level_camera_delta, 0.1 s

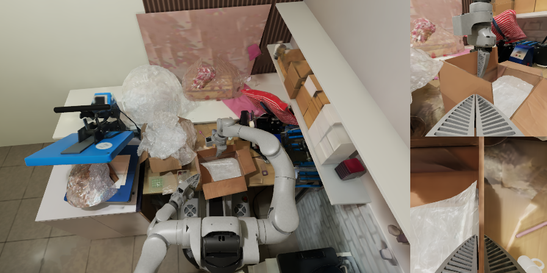R 47 1271 709, -10 99 -2, -20 0 98, 7. L -75 1205 530, 49 32 81, 84 6 -53, 0. Camera 1359, -2 83 56, 100 3 0

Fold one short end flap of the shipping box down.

R501501501500503500493 L524495511496515502500
